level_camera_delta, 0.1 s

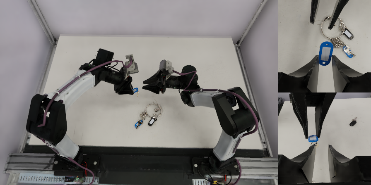R 25 778 490, -99 1 10, 10 1 99, 20. L -36 799 475, 81 58 4, 16 -16 -97, 22. Camera 956, 0 87 50, 100 0 0

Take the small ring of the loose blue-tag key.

R494500501499501500499 L502482511508469499493
